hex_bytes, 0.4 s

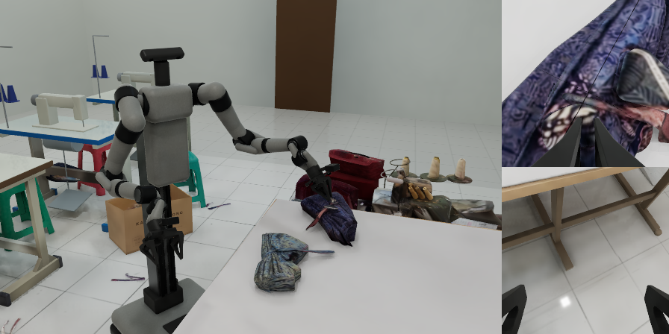R -265 772 1254, 42 64 -64, -73 -18 -66, 89. L 304 709 1598, 47 75 -46, -70 0 -71, 9. Base. Camera 922, 0 34 94, 100 0 0

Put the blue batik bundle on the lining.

80080080080080080002B7AE80586E8077EC802FFF800800800
